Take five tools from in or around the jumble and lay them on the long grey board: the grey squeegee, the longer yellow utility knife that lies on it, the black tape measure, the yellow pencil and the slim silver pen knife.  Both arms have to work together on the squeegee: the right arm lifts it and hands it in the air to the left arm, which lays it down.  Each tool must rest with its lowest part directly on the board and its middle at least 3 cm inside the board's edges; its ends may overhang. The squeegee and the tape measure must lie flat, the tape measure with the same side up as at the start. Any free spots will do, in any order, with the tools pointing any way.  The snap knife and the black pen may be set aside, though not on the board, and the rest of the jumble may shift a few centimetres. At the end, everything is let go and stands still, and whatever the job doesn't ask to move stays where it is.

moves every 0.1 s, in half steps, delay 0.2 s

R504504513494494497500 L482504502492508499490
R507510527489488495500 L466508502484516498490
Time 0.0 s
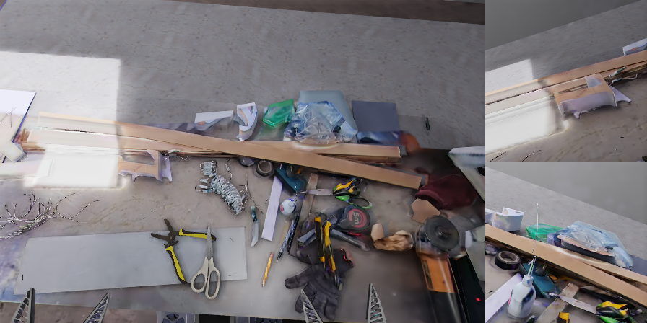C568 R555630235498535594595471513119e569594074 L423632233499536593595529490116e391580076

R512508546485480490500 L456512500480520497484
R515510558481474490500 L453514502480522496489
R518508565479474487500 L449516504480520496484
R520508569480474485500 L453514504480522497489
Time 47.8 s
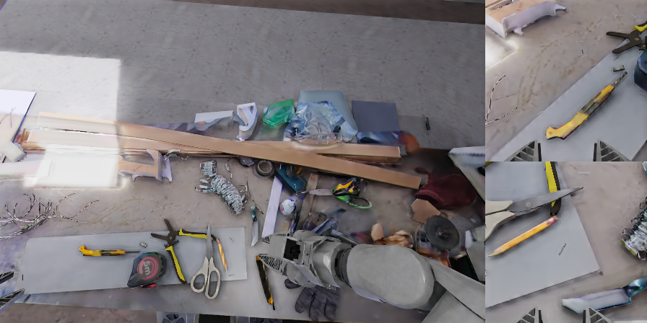C568 R526656254456589513527499596029e612565180 L389640234546573550573500431038e364559111

R561502498500506502500
R573504499498506502500
R546502500
R548502500500504502500
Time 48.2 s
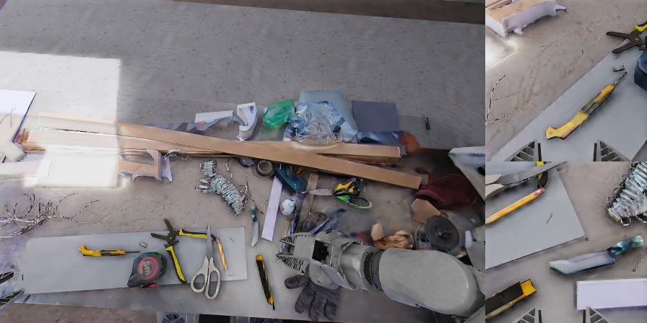C568 R536656254456589514530500595029e615566173 L389640234546573550573500431038e364559111

R563502500500506502500
R575504499500508502500
R545494508
R555470531510504503500
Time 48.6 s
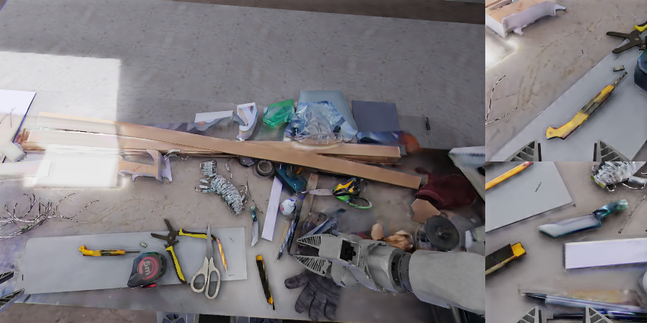C568 R547660250456589512533503594029e617565166 L389640234546573550573500431038e364559111

R569460543512506503500
R577462542510506501500
R549460542510504501500
R545476526508504501500
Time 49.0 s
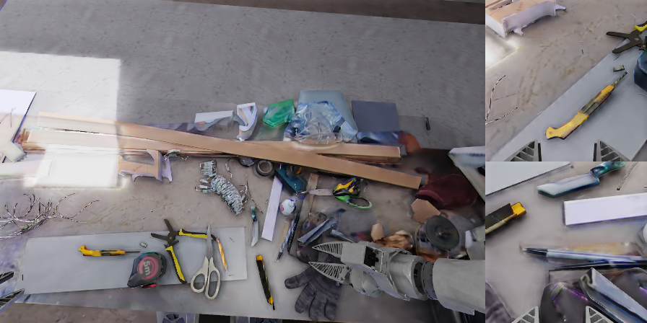C568 R559659251455588515536503593029e617560160 L389640234546573550573500431038e364559111

R562494508502504502500
R574482521506506503500
R547490514
R545494508502504500500
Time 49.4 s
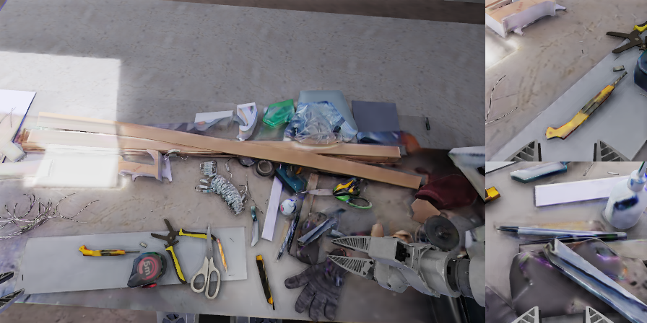C568 R571657255454587518539501592029e617559158 L389640234546573550573500431038e364559111

R562498502502506500500
R568502501502506500500
R557504495502506500500
R547506492
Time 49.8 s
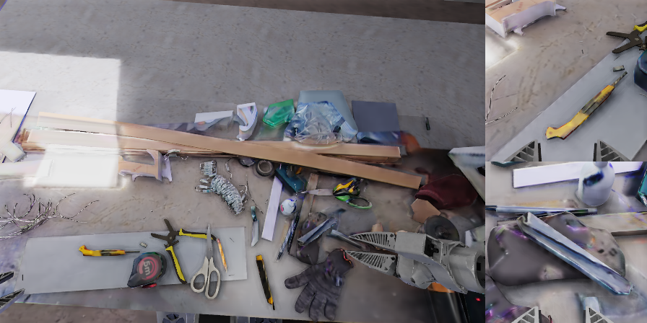C568 R581656256454587520541501591029e617558157 L389640234546573550573500431038e364559111

R539506493502504500500
R525506493
R519506492502504500500
R519504492
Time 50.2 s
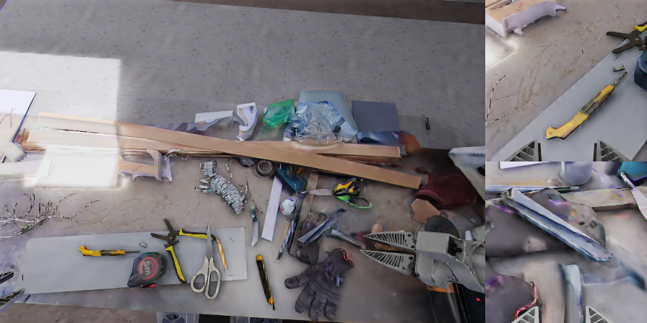C568 R589656257455587520543501590029e617559157 L389640234546573550573500431038e364559111

R517504492
R513504494
R507504493
R507504493502504502500
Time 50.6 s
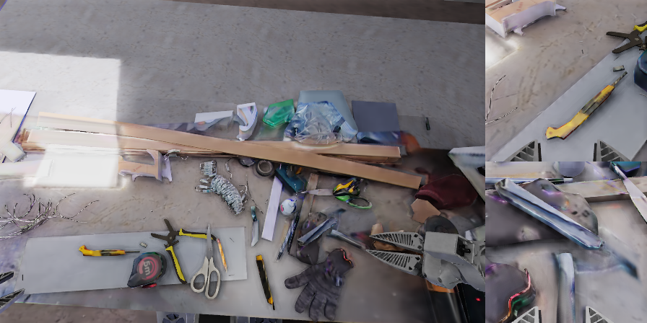C568 R593656257455587521544501590029e617559157 L389640234546573550573500431038e364559111

R509504493
R511504491
R509504491
R505504493
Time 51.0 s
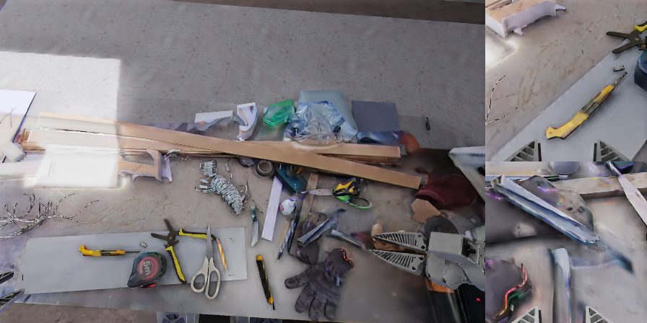C568 R595656257454586522545501590029e617559157 L389640234546573550573500431038e364559111

R501504492
R499502494
R499502494
R501502494
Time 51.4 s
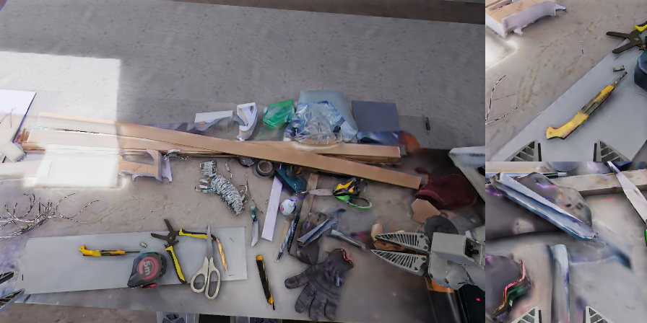C568 R595656256454586522545501590029e617559157 L389640234546573550573500431038e364559111

hold
hold
hold
hold
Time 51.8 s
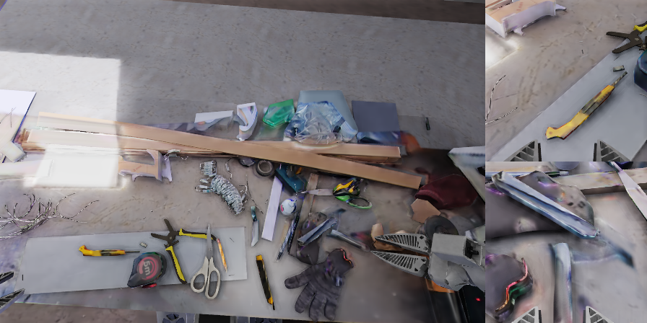C568 R595657256454586521545502589029e617559158 L389640234546573550573500431038e364559111

R494518503500500500500
R487536506
R485550506
R484556502498496498500
R490550501
R494542497e498514516
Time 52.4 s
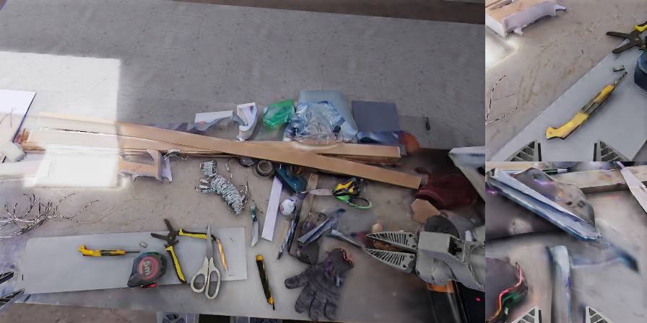C568 R592664258453586522544501590029e617558161 L389640234546573550573500431038e364559111

R498530500e497518508
R503530494
R504522497
R501512504
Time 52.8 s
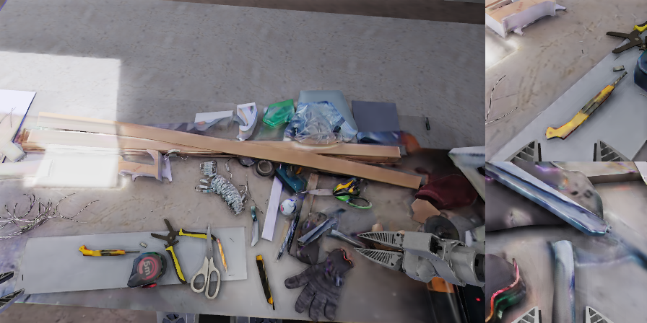C568 R591671257453586520543502590029e617559164 L389640234546573550573500431038e364559111

R499506508
R499504508
R501500508
R501496508
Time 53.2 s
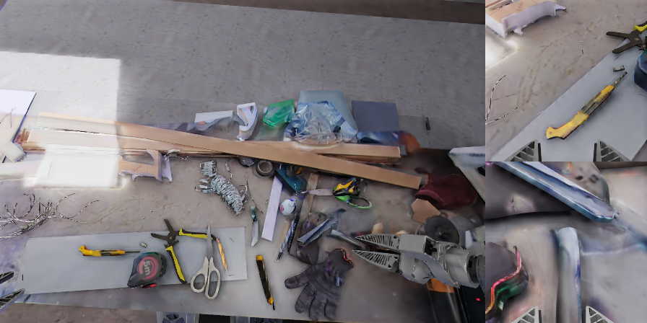C568 R591674257454586520543503590029e617560164 L389640234546573550573500431038e364559111

R499496508
R499496508
R499496508
R499496506
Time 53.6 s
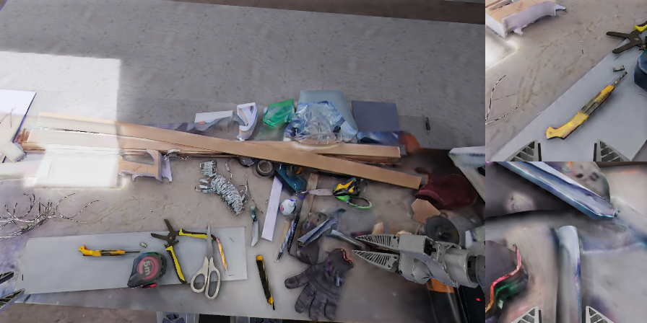C568 R591673257454586520543502590029e617560165 L389640234546573550573500431038e364559111

hold
hold
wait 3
R502500500500500500471
R502500500500500500471
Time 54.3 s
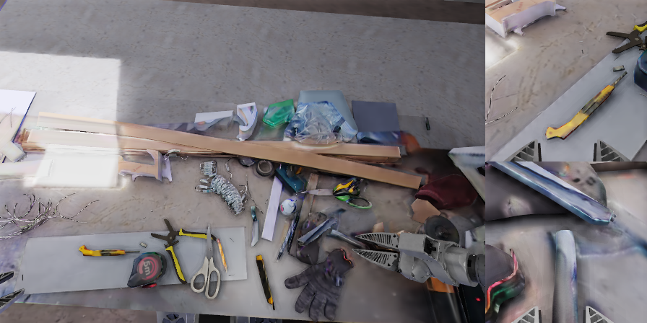C568 R591673258454586521543502590029e617560165 L389640234546573550573500431038e364559111

R500500500500500500484
R500500500500500500484
R500500500500500500484
R500476500 L524496505498506502500
R500452500 L547492508498512504500
R496434499 L583486514497520506500
